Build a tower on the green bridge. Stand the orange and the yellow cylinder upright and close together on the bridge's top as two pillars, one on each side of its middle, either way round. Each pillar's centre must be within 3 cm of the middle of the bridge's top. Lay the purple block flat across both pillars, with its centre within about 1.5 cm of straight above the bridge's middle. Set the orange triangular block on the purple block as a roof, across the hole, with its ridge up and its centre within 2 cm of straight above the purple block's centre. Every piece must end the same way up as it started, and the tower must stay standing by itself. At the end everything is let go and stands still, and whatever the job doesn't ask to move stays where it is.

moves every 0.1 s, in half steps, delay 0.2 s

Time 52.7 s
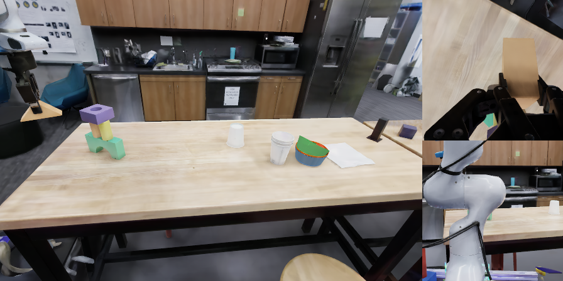C530 R371565399498600501443498582036e383479281

R642496611497426495490
R641498609495428493490
R639498608497430492490
R629504602498436493490
R619510595498442493490
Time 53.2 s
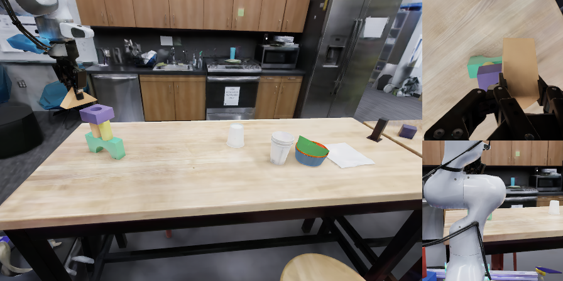C530 R394561414497600501412496547036e387481294

R598526579498450493490
R580538566498458493490
R554546548497472495490
R535548533497486495490
R524536524500494494490
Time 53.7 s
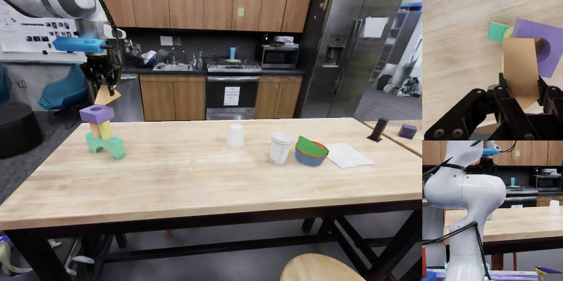C530 R411562426497600500401497514036e391485308

R520524520
R520512520502500494490
R520508520504502496490
R520510520504502496490
R519510517502502494490
